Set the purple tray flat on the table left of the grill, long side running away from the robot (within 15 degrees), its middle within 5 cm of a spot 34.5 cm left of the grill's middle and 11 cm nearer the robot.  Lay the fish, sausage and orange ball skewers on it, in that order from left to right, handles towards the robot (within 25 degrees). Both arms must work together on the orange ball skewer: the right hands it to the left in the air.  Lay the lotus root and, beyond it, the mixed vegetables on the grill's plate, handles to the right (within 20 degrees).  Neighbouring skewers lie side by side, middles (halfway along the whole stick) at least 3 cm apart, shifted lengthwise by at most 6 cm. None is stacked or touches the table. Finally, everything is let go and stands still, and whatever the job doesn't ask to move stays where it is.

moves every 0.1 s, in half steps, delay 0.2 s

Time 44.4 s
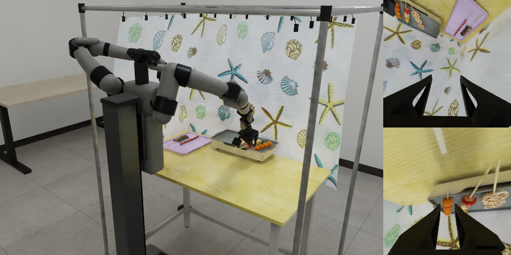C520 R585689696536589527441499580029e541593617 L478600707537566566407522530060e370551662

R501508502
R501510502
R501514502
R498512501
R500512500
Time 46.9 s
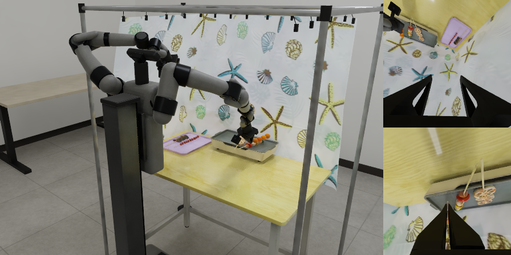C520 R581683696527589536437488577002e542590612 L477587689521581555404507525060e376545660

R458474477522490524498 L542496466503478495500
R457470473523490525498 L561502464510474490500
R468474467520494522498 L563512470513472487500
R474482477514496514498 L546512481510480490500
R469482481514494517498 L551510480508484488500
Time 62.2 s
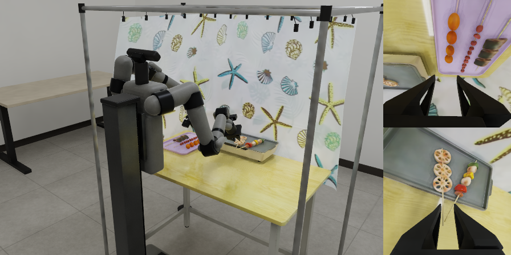C520 R565686707540578547591474467026e521653611 L510687756519595524421501561046e442588710

hold
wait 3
R500508500
R500516500
R501528502
R504542502
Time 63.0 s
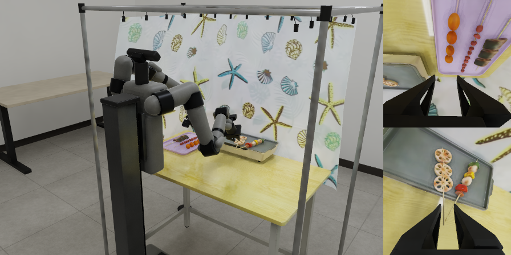C520 R564686707539579547591474467026e521653611 L510687756519595523421501561046e442588710

R500548503500500500492
R498548504500498500492
R498530504500498500476
R500512500500500500481e488508504
R500502503500500500495e488508504
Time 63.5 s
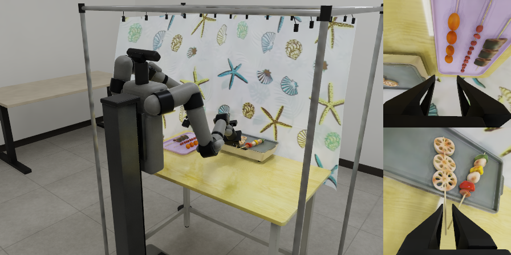C520 R565696707539579547591474467005e519655610 L510687756519595523421501561046e442588710

hold
hold
R505500496
R504486499
R504474499
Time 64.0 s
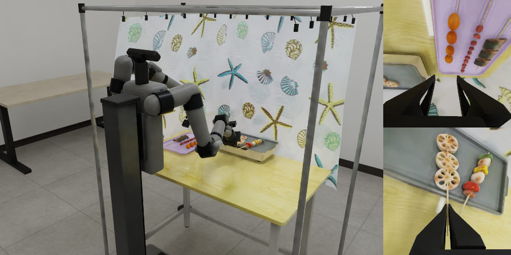C520 R564696708538579547591475468003e518655611 L510687756519595523421501561046e442588710

R504450502
R504430505
R503448507
R499482506
R496500501
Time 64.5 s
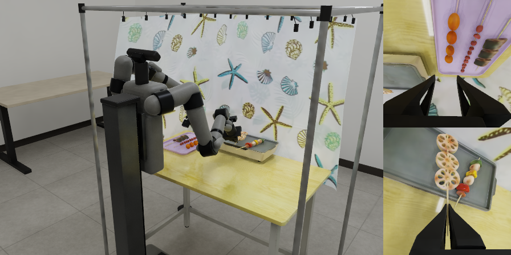C520 R565685708540578547591474467003e519654612 L510687756519595524421501561046e442588710

R496504501
R496504501
R496502501
hold
hold
hold
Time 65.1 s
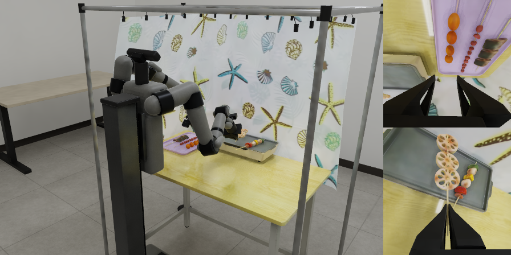C520 R565685708539579548591474468003e521652612 L510687756519595524421501561046e442588710

hold
R500500503500492500497
R498500504500486500497
R502498509500476497497
R497496518502466496497
R502496512500462497497
R505496509500464497497
R506496511501464494497
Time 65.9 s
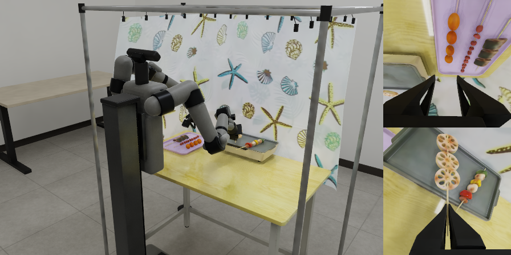C520 R563687710526580555597476489003e528646607 L510687756519595524421501561046e442588710

R501498514500462497497
R507498515499464496497
R514494517501464494497
R510496522502462496497
R512500521502464496497
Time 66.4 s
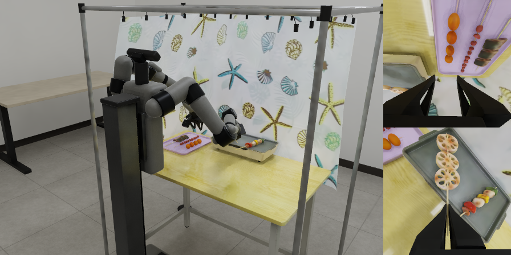C520 R562687714506579561595477521003e536636604 L510687756519595524421501561046e442588710

R513500526501464494497
R511502530499462496497
R509502531500462497497
R502498534503464497497
R502498522503478497497
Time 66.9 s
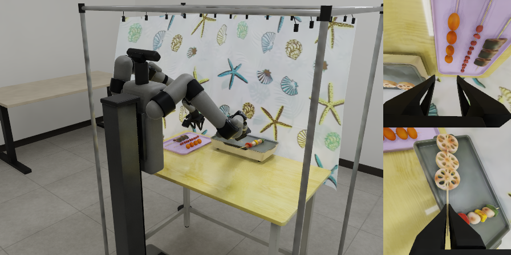C520 R566689718487580559583476550003e539630608 L510687756519595524421501561046e442588710

R501504514503490497497
R505506509503494497497
R502510506500494497497
R501508504500494497497
R499506506
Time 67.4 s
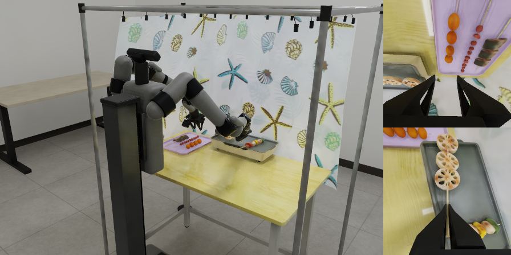C520 R566693721481579558577476559003e538629613 L510687756519595524421501561046e442588710

R501504507502496499497
R502506506502494499497
R502506506502494499497
R501502504
hold
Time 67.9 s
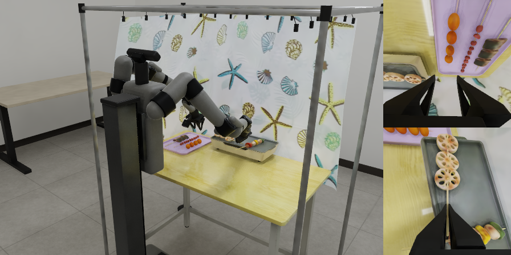C520 R566695722479579558575476561003e538630615 L510687756519595524421501561046e442588710

hold
hold
R500500500500498497514
R500500500500498497512
R500500500500500497509
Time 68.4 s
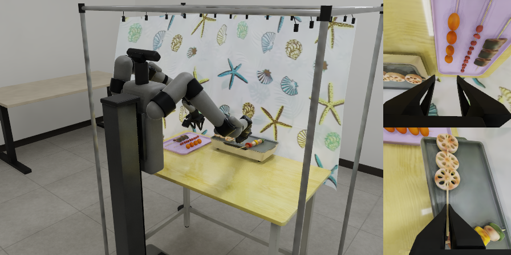C520 R566695722479579558575475562005e537630616 L510687756519595524421501561046e442588710

hold
hold
hold
R503476497500508500500
R506452495500514500500
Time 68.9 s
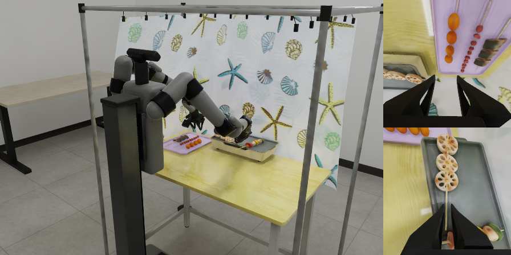C520 R566694722479579558574475562014e538630614 L510687756519595524421501561046e442588710

R508452488503526500507
R512464480502536499507
R503488475501538502505
R499508473503538503500
R501514473503540503500
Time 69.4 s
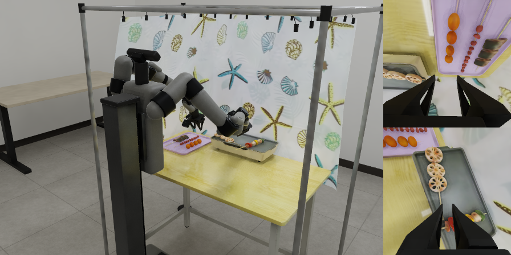C520 R568683721495577563586472542020e539629608 L510687756519595524421501561046e442588710

R504508473503540503500
R504502476504540502500
R501504479504540502500
R498508476503540503505
R492506481504538505505
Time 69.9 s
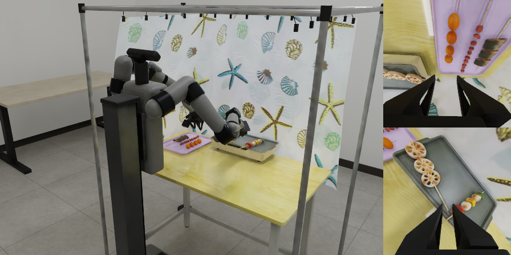C520 R570684714518576563595470508020e535637604 L510687756519595524421501561046e442588710

R495504481505538503500
R495506481505538503500
R492508481504538505500
R492506481504540505500
R493504482504540505500
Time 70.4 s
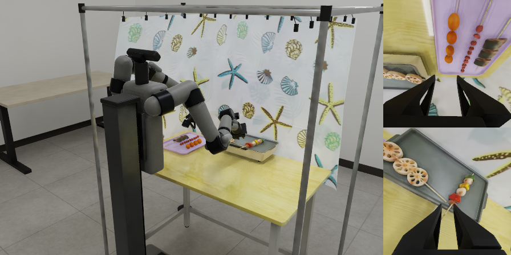C520 R571684709539573556592470474024e525649606 L510687756519595524421501561046e442588710

R492504483505536503500
R494502489503522503500
R497504490500520503505e445528534
R503502485501526502505e436528541
R489506493503524507500
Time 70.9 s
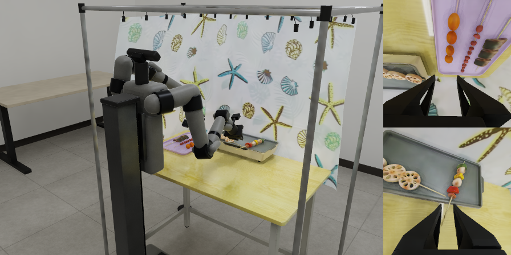C520 R572684705554572545581471449026e512659615 L510687756519595524421501561046e442588710

R489510493498528510500
R503508487493536508500
R496510495492536512500
R493512498488536514500e438476596
R494506499492522509500e457480565
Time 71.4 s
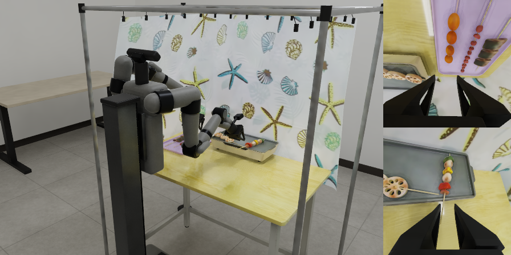C520 R571685703559575528566474429028e500661627 L510687756519595524421501561046e442588710

R486502511501504507500
R493506503
R496506501
R496506501
R493508501
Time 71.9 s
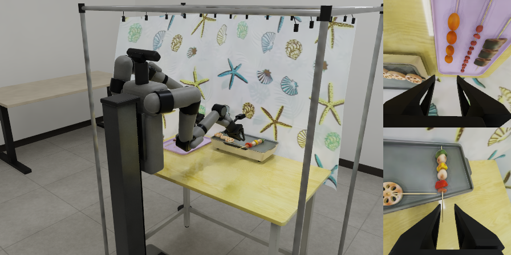C520 R571684703560578519559473424028e494658637 L510687756519595524421501561046e442588710

R496506501
R497504500
R498502501
hold
hold
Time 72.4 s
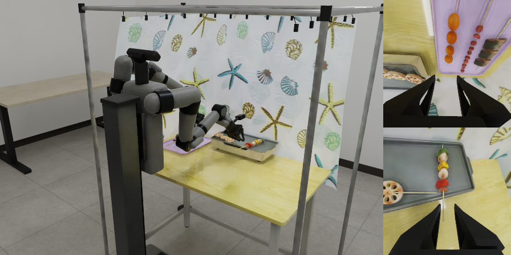C520 R571685703559578519559474424028e494658637 L510687756519595524421501561046e442588710

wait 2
R500506500
R498514501
R498528501501502502500
R498538501e472502510
R503544497502504499500e466502512
R501542502
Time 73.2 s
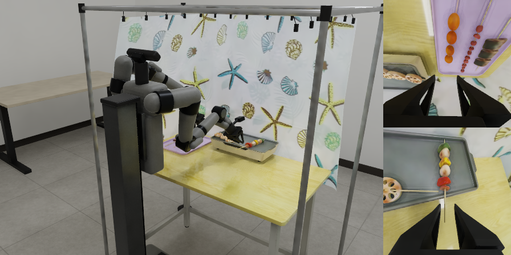C520 R570691703558579519560474424028e492658637 L510687756519595523421501561046e442588710

R500526500500504500471
R505506496499504498471
R507494497499502496486
R507494497
R507494497
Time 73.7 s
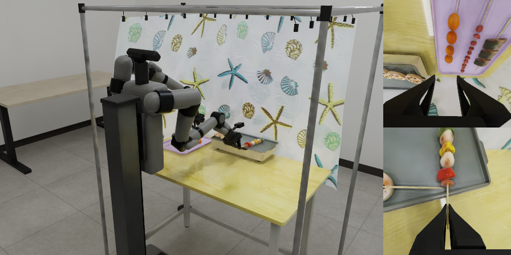C520 R569697703557580519559476423003e488659638 L510687756519595523421501561046e442588710

R509494498
R509482498
R507470497
R509444498e497490515
R508428501e501486520
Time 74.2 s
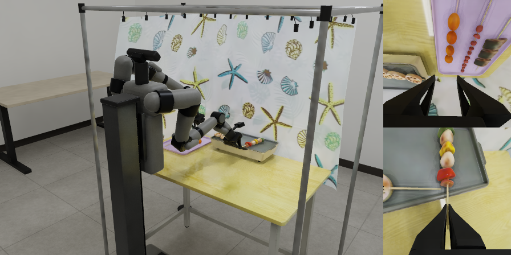C520 R570695703558580518558475423003e488658639 L510687756519595523421501561046e442588710

R499452508
R498480510
hold
R497502500
R496502501
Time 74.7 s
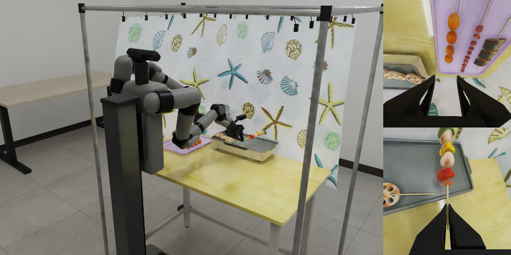C520 R572685703560578518558474423003e489657641 L510687756519595523421501561046e442588710

R496502501
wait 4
R500500503500492500497
R501500504502486499497
R505500503499476496497
R506498508499466496497
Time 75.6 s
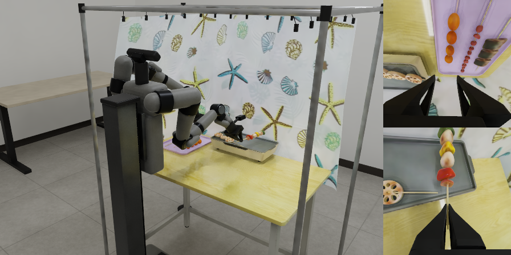C520 R571686703558579521562474426003e492658638 L510687756519595523421501561046e442588710

R506498511499462496497
R512498506498464494497
R509496508498462494497
R509494511499462496497
R510492512501462494497
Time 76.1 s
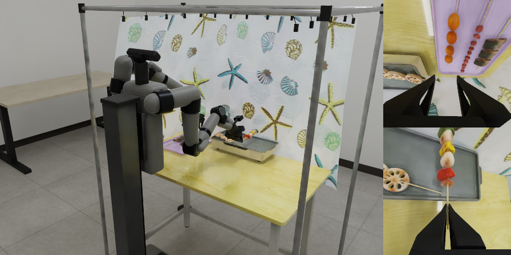C520 R571687705550578536581472449003e504660624 L510687756519595523421501561046e442588710

R510492512501462494497
R507494512501462494497
R507494512501462494497e539482459
R508494517501460494497e536480466
R511496517499462493497
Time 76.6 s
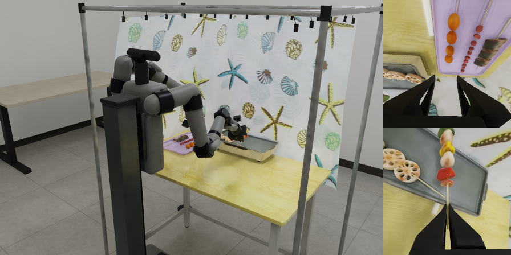C520 R572687708537577552593470479003e517656612 L510687756519595523421501561046e442588710

R517496517499462493497
R516502520499462496497
R519502526499462496497
R521498529499464496497
R521496532500462497497
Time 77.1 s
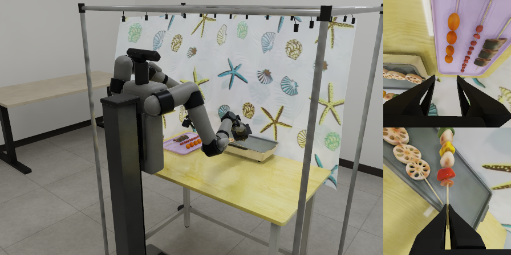C520 R575688713521576561593465511003e525649607 L510687756519595523421501561046e442588710

R519496533500462497497
R521498532500464497497
R522496534500464497497
R522496534502464496497
R518490535503466495497
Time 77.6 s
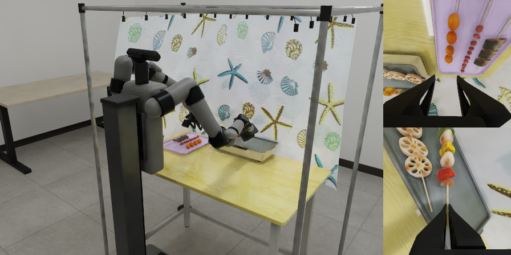C520 R580691719502578563583464542003e532641612 L510687756519595523421501561046e442588710

R513488526503478497497
R511492517503490497497
R504500512503492497497
R502508509503494500497
R505504506503496500497
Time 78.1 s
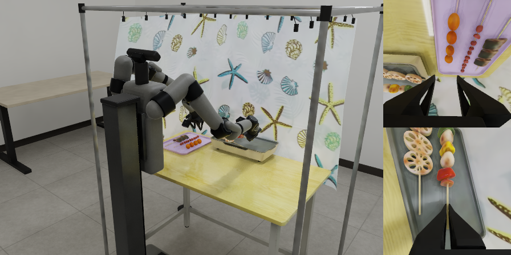C520 R582692724492578563573462557003e534635621 L510687756519595523421501561046e442588710

R503498507502496499497
R503498507503494497497
R503500507504494499497
R505500506
R503494507
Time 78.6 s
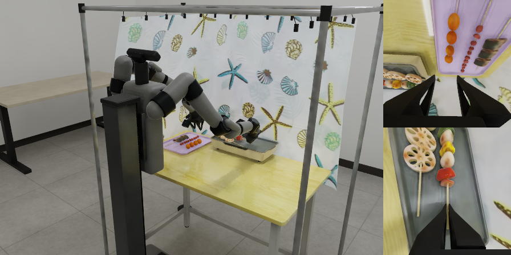C520 R583696724489578562570462560003e533633624 L510687756519595523421501561046e442588710

R502490509
R502490506
R504492505
R504492505
R504490505
R504492505
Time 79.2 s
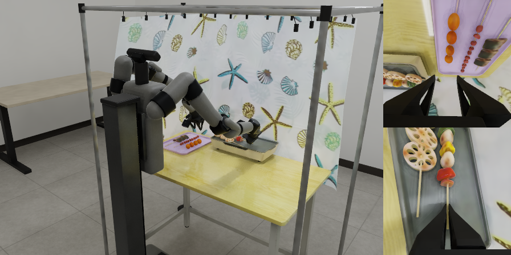C520 R583696724489578562570462561003e533633626 L510687756519595523421501561046e442588710

R503496503
R503496503
hold
hold
hold
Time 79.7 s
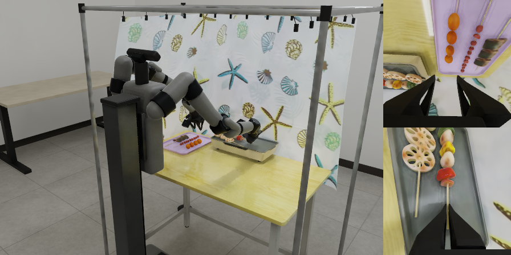C520 R583695725489577563570461560003e533633626 L510687756519595523421501561046e442588710

R500500500500500500519
R500500500500500500519
R500500500500500500515
hold
hold
hold
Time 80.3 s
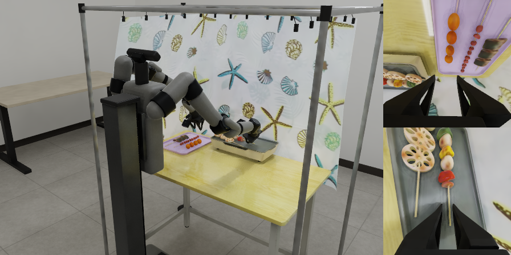C520 R583695725489577563570461560021e533633626 L510687756519595523421501561046e442588710

hold
R501490494
R501482492
R503462482498500501505
R506454467497500503505
R505448462496500501507
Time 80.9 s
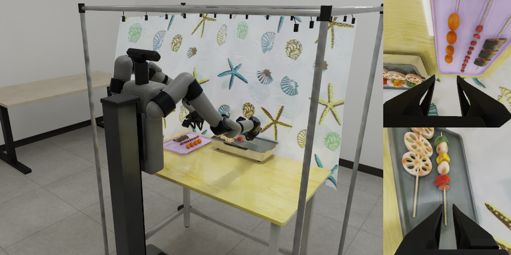C520 R584688725490575565569459559023e534633623 L510687756519595523421501561046e442588710

R505452458494500502505
R499478473
R499502486
R495514491497502505500
R493512495
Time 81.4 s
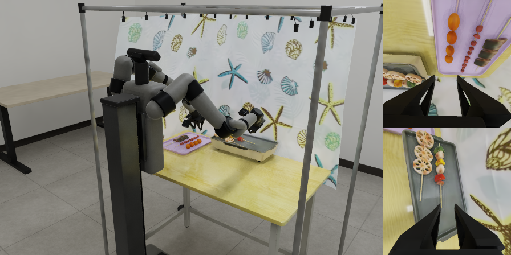C520 R586677719491576564568458560029e538632613 L510687756519595523421501561046e442588710

R493510495
R493508495
R495506497
R494504499
R496502501
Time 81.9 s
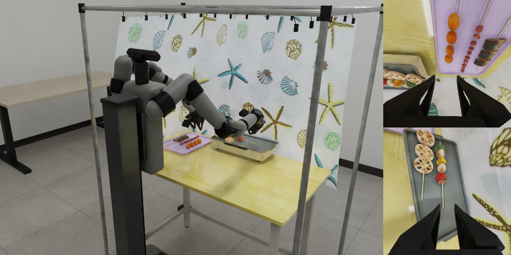C520 R586679719490576564570460559029e538632613 L510687756519595523421501561046e442588710

hold
hold
hold
hold
hold
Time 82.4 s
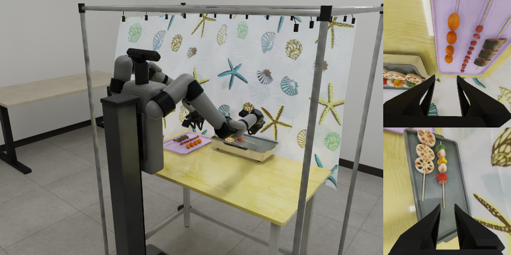C520 R585679719489577563570460560029e538632613 L510687756519595523421501561046e442588710

hold
hold
hold
hold
hold
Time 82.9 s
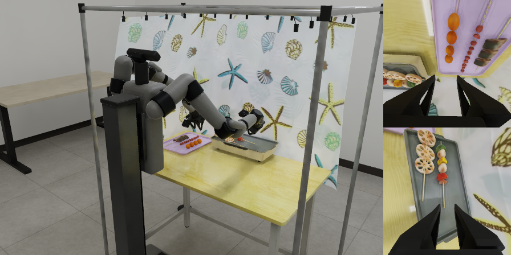C520 R585679719489577563570460560029e538632613 L510687756519595523421501561046e442588710

hold
hold
hold
hold
hold
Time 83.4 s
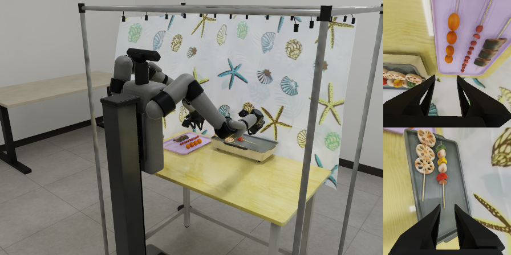C520 R585679719489577563570460560029e538632613 L510687756519595523421501561046e442588710

done
